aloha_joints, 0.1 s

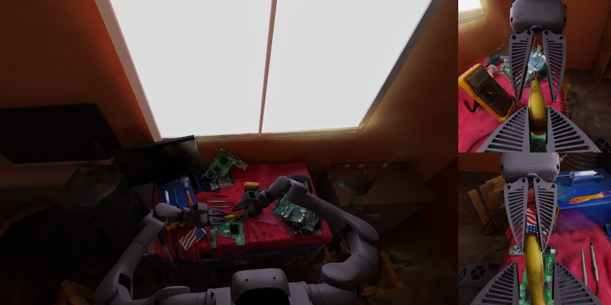R joints -6 -52 -54 -116 25 -42 58, 428 33 202, -4 67 -74, 100 7 0, 50. L joints 45 63 20 -107 -34 11 -61, 420 79 200, 9 -86 -50, -99 -11 0, 23. Camera -58 60 1324, 63 -1 -78, -6 -100 -3
[0.785, 1.102, 0.351, -1.875, -0.591, 0.186, -1.065, 0.19, -0.101, -0.899, -0.946, -2.031, 0.440, -0.732, 1.010, 0.41]

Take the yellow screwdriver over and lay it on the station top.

[0.785, 1.102, 0.351, -1.875, -0.591, 0.186, -1.065, 0.00, -0.099, -0.926, -0.926, -2.042, 0.454, -0.735, 1.023, 0.43]
